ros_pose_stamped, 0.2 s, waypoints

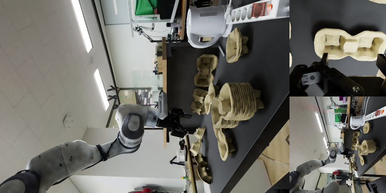R 459 47 167, 1 27 -96, -100 0 -1, 84. Camera -30 -588 298, 73 68 11, 7 9 -99
pose: {position: {x: 0.4593, y: 0.0470, z: 0.1675}, orientation: {x: -0.702, y: 0.699, z: 0.092, w: 0.097}}
gripper: {position: 0.0837}

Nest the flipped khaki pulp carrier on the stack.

pose: {position: {x: 0.4530, y: 0.0530, z: 0.1614}, orientation: {x: -0.701, y: 0.698, z: 0.106, w: 0.104}}
gripper: {position: 0.0844}
